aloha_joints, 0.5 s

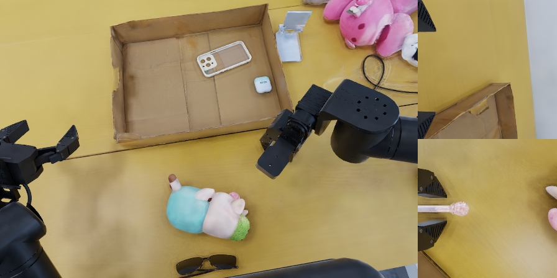R joints -59 -61 84 -124 20 24 79, 358 -187 17, 0 0 -100, 74 67 0, 36. L joints 0 10 21 -133 -27 67 -62, 480 331 126, 78 -24 -58, -28 -96 1, 108. Camera 154 25 769, 33 -6 -94, -17 -99 0
[0.008, 0.166, 0.372, -2.330, -0.465, 1.172, -1.080, 1.00, -1.034, -1.065, 1.469, -2.158, 0.344, 0.416, 1.386, 0.33]

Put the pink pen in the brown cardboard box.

[0.008, 0.166, 0.372, -2.330, -0.465, 1.172, -1.080, 1.00, -1.036, -1.081, 1.465, -2.181, 0.340, 0.420, 1.390, 0.00]
